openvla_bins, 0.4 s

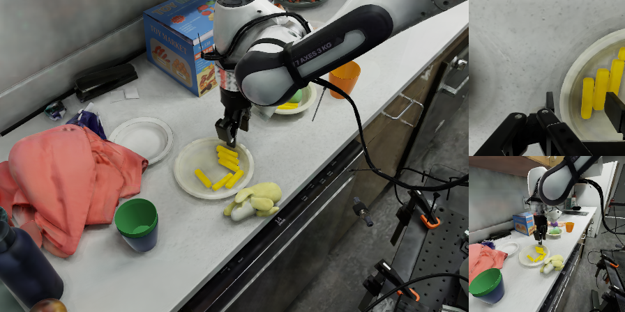R 8 -47 1011, 1 63 77, -50 67 -54, 53. Camera 802, -1 -64 -77

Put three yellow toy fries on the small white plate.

121 136 123 128 129 131 154
